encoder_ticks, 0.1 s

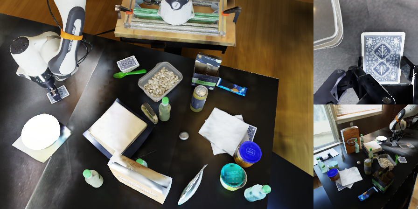R joints -48 55 0 -87 -1 142 5, 471 -511 8, 0 0 -100, 78 62 0, 61. Camera 970 6 1001, -44 -5 -89, -10 99 0
1507,2679,2050,1062,2039,3665,2109,61

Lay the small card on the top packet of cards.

1507,2672,2051,1049,2037,3671,2106,20
